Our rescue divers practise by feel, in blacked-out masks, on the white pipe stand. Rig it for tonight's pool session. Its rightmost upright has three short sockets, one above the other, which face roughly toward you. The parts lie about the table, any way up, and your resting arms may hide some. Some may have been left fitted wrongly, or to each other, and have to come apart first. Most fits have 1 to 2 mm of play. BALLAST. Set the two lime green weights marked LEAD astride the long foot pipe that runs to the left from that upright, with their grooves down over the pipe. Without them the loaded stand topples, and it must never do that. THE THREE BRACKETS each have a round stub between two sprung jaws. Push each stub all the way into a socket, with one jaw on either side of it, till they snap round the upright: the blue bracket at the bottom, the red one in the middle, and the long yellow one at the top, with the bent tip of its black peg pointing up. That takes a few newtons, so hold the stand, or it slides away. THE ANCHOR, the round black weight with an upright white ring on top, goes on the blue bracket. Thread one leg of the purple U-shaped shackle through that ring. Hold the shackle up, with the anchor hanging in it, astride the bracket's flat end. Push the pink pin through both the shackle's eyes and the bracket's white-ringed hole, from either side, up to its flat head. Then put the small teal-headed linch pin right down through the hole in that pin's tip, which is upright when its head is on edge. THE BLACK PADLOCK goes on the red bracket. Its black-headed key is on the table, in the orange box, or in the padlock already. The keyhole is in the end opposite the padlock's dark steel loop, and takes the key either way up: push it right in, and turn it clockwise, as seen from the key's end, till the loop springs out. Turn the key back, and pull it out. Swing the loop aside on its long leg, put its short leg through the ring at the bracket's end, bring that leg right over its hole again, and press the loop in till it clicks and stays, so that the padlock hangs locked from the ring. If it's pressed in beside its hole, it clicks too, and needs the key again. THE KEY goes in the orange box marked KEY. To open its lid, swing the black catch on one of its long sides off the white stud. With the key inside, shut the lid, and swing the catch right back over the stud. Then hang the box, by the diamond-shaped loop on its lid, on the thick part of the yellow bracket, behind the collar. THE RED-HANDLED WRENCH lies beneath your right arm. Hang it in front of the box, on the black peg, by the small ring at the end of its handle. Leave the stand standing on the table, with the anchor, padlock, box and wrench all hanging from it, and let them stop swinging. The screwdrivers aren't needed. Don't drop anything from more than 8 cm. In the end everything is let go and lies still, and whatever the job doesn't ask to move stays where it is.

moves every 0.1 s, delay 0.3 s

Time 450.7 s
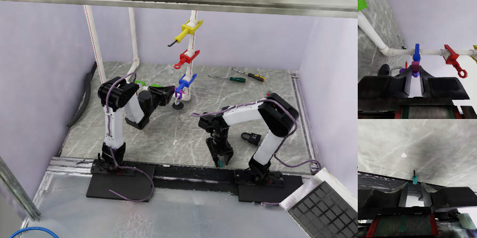C547 R547789449502600499597498524040 L494753536546498589500400498019

hold
hold
hold
hold
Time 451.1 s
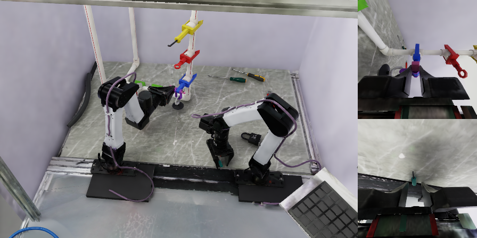C547 R548791449503600498597498524040 L494753536546498589500400498019

R500500499499499500461
R500500499499499500461
R500500499499499500475
R500500500500500500491
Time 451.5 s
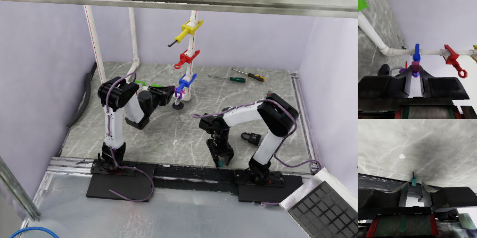C547 R548791449502600499597498525026 L494753536546498589500400498019

R500500500500500500490
R500500500500500500490
hold
hold
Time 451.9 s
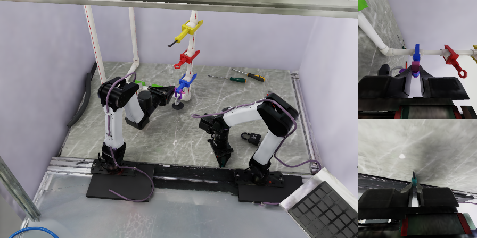C547 R548791449503600498597498525011 L494753536546498589500400498019

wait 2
R500483502500502500490
R500466503500503500490
R499464514500511500490
R496467524501518502490
R499480529501524501490
R501489528500526499490
R499492528499526499490
R497493531500527500490
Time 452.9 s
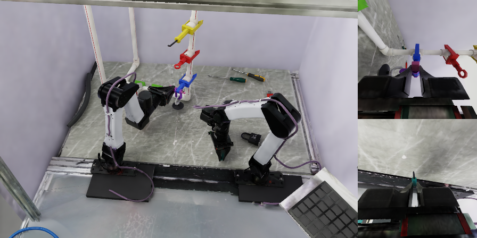C547 R547783455501600498599500512011 L494753536546498589500400498019

R496492533501528501491
R495492534501528501490
R494492535502528501491
R494493535502528501490
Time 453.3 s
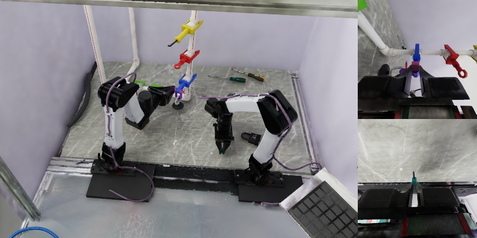C547 R549783463502600496599498486011 L494753536546498589500400498019

R494493535502529500490
R494493535502529501490
R494492537502529501490
R495492537502530501490
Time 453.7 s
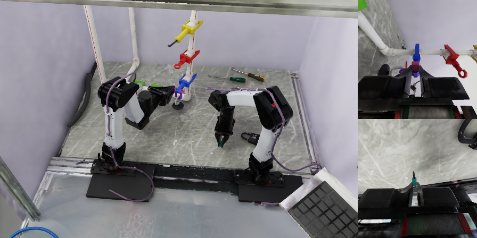C547 R548782471501600495592497461011 L494753536546498589500400498019

R495492536502529501490
R495493533501527501490
R496493526501522500490
R496498520501517500490
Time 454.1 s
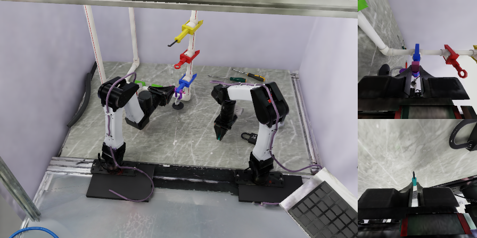C547 R547782481500600496578497438011 L494753536546498589500400498019

R496501514501512500490
R497503511501509500490
R497504512502508501490
R497504513503507501490
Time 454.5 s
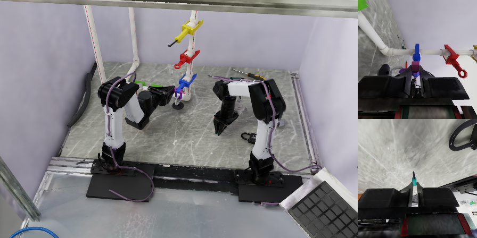C547 R547783486500600495567496426011 L494753536546498589500400498019

R497505512503507501490
R497506510502506500490
R498505508502505500490
R499503505501504500490
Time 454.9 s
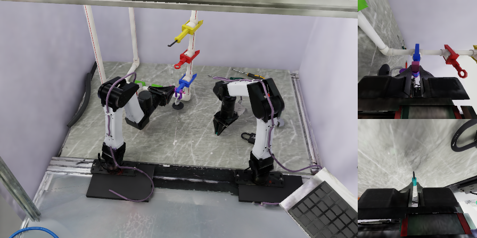C547 R546785488499600495563497422011 L494753536546498589500400498019

R499501504501504500490
R500500502501503500490
R500500502500503500490
hold
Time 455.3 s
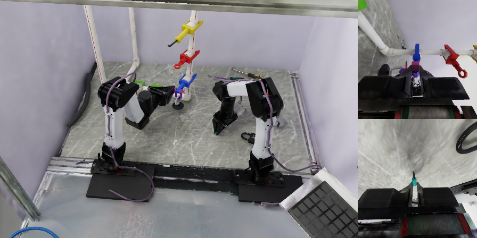C547 R546786490498600496561498421011 L494753536546498589500400498019

hold
hold
hold
hold
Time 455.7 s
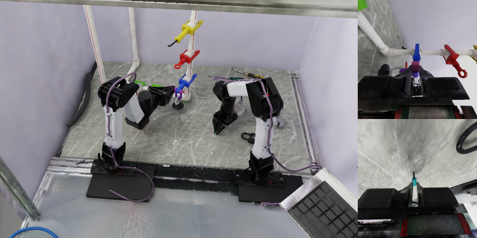C547 R546786490498600496560498420011 L494753536546498589500400498019

R500504500
R500506500
R500509500500501499490
R500508499
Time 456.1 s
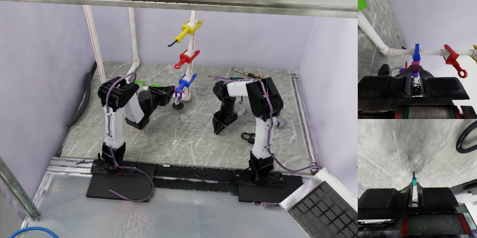C547 R546786490498600496559498419011 L494753536546498589500400498019

R500509499
R500509500
R500509500
R501507500
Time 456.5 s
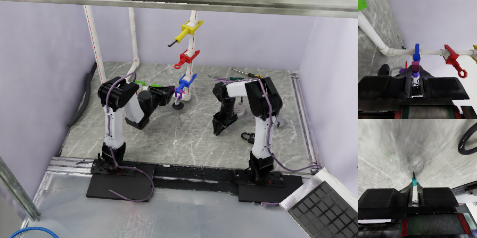C547 R546788490498600496558497419011 L494753536546498589500400498019

R500504500
R501502500
hold
hold
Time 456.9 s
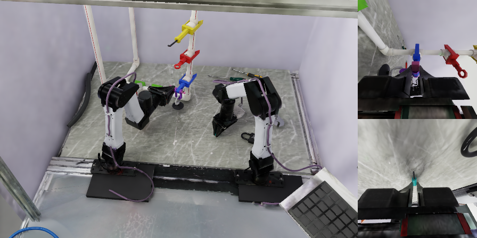C547 R546790490498600496558497418011 L494753536546498589500400498019

R501502499
hold
hold
hold
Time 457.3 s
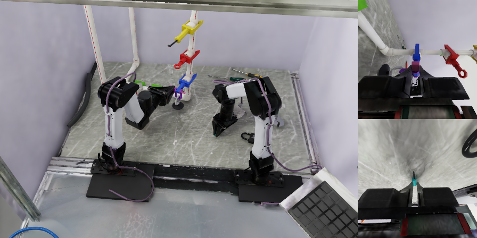C547 R546790490498600496558498418011 L494753536546498589500400498019

hold
R501500500500499500516
R501500500500499500516
R501500500500499500515
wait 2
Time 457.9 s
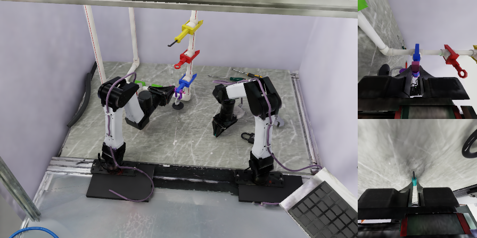C547 R546790490498600496558498418025 L494753536546498589500400498019

hold
hold
hold
hold
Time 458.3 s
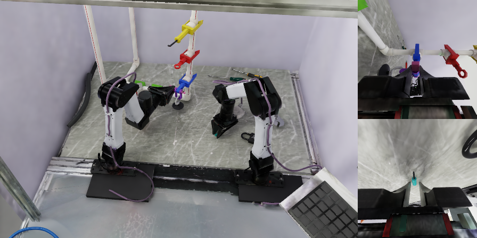C547 R546790490498600496558498419026 L494753536546498589500400498019

hold
hold
R500477500500500500513
R500454500500500500513
R494450508501493499509
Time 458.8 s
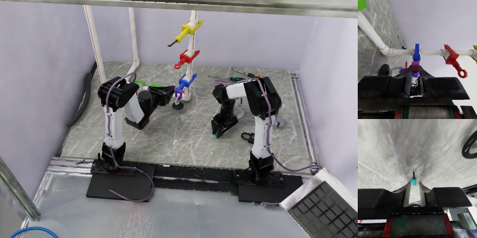C547 R546790490498600496559498419026 L494753536546498589500400498019

R486450519503486500500
R488466514503487500500
R492482504500483498500
R494495495497479497500
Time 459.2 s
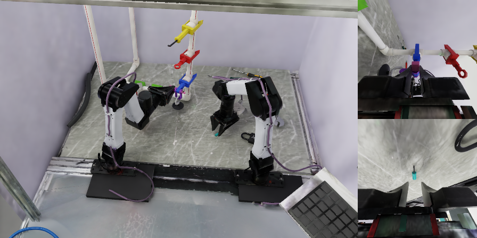C547 R545781494498600497561499421039 L495753536546498589500400498019

R494496495498474497500
R493494499500472498500
R494492499502470499500
R496492498502470499500
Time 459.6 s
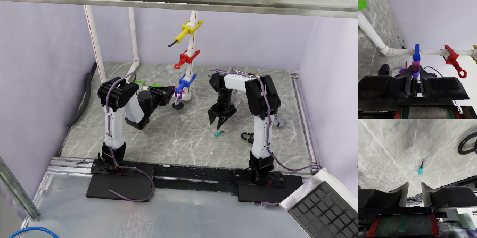C547 R543779495501600496573497432039 L495753536546498589500400498019

R497493498501470499500
R497493498501470498500
R498493498501470498500
R498493498501469499500
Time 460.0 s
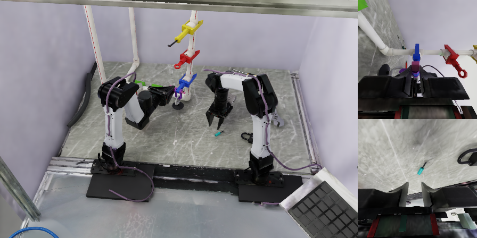C547 R543779494502600497589496454039 L495753536546498589500400498019

R499493498501469499500
R499493499501469499500
R499493499502469499500
R498492499502469499500
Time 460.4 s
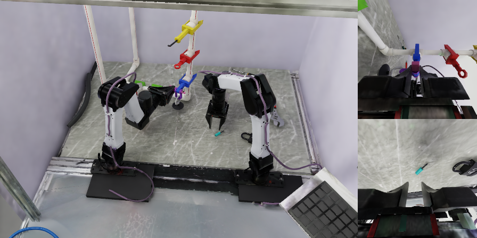C547 R544779492505600497598495480039 L495753536546498589500400498019

R499492500502470499500
R500492500501470499500
R500492500501470499500
R500492500501469499500
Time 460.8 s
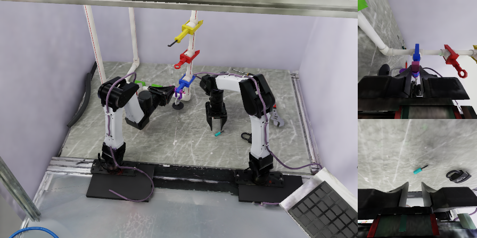C547 R545779491507600498599493508039 L495753536546498589500400498019

R500493499501469498500
R500493499501469498500
R501493499500470498500
R501493499500470498500
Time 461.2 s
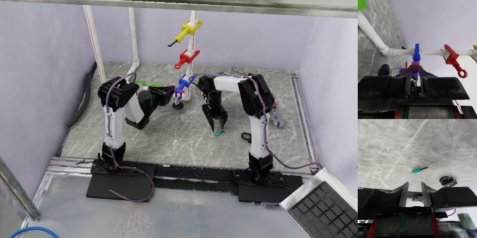C547 R546779491508600500594492534039 L495753536546498589500400498019

R502493498500470498500
R502493497500470498500
R502494497499469498500
R501493498500469499500
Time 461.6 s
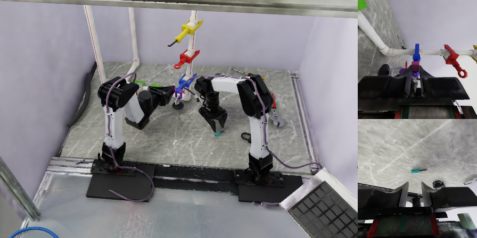C547 R546779492510599502581490558039 L495753536546498589500400498019

R500491499500469499500
R500491499500470499500
R498489501501470500500
R498489501501470500500
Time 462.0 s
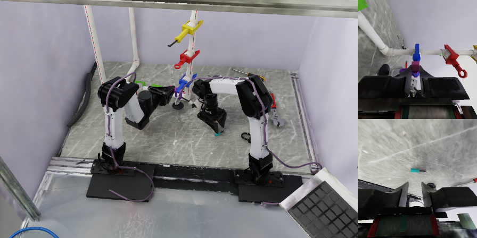C547 R548780491513599502561490578039 L495753536546498589500400498019

R498488501501470500500
R497489502501470501500
R496489502501469501500
R495489502501469501500
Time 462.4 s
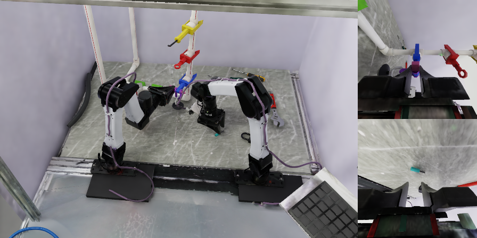C547 R549780491515599503538492592039 L495753536546498589500400498019

R494489503502469500500
R493490503502470501500
R493490503501470500500
R493490503501470500500
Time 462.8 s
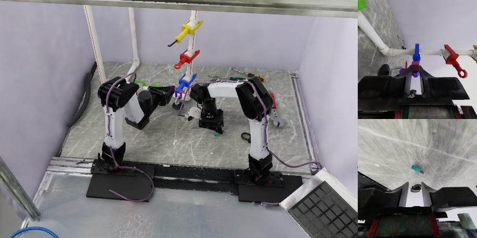C547 R549780491515599505511494599039 L495753536546498589500400498019

R492490503501470500500
R492491502500470500500
R492490502500470500500
R492490502500470500500
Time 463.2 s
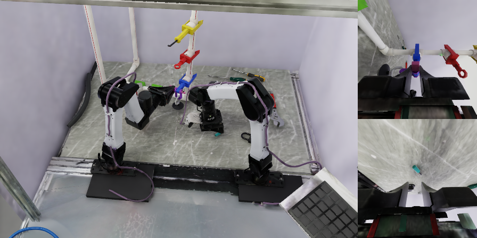C547 R548780492516598507484496599039 L495753536546498589500400498019

R492490502500469500500
R492490502500469500500
R492490502501477501500
R492491502501485502500
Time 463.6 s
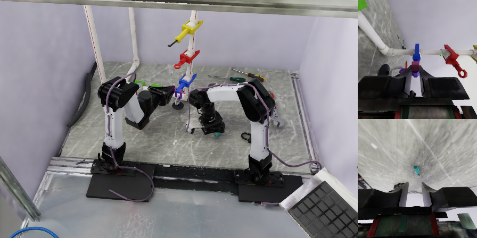C547 R548780492517598509458499591039 L495753536546498589500400498019

R493491501502492503500
R493492500502495503500
R494492500502497503500
R494491499502498503500
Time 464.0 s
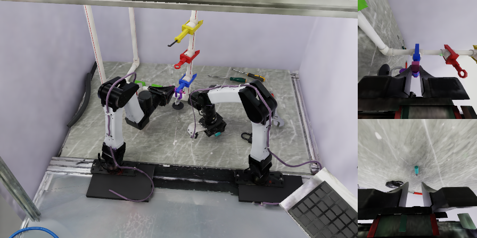C547 R547779492517598510443501582039 L495753536546498589500400498019

R495492499502499503500
R496494499
R498498499
hold
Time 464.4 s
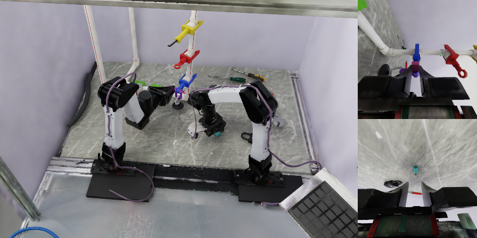C547 R546778492515598512441499580039 L495753536546498589500400498019

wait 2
R501512500499502500500
R502520501
R503524502499503500500
R503527502499503499500
R503526504499503499500
